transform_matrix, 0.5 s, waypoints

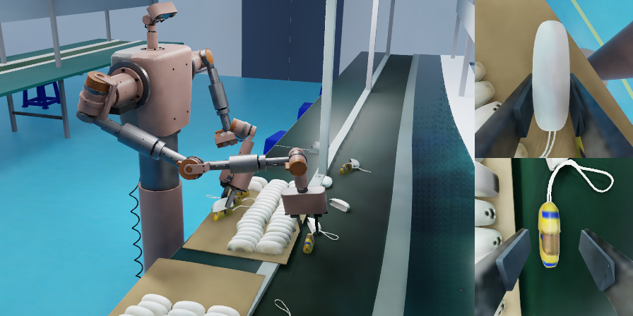R 643 -122 51, 15 19 -97, 98 9 17, 47. L 299 -38 55, -23 -42 -88, -87 50 -2, 26. Camera 943 -1677 883, -32 88 -34, 94 34 0
right matrix: -0.115 0.982 0.147 0.643 0.978 0.086 0.188 -0.122 0.172 0.165 -0.971 0.051; gripper: 0.047
left matrix: -0.447 -0.865 -0.226 0.299 -0.756 0.501 -0.421 -0.038 0.478 -0.017 -0.878 0.055; gripper: 0.026

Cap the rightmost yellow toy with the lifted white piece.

right matrix: -0.114 0.982 0.148 0.643 0.979 0.086 0.187 -0.122 0.171 0.166 -0.971 0.051; gripper: 0.046
left matrix: -0.439 -0.872 -0.216 0.299 -0.764 0.489 -0.421 -0.039 0.473 -0.019 -0.881 0.051; gripper: 0.000
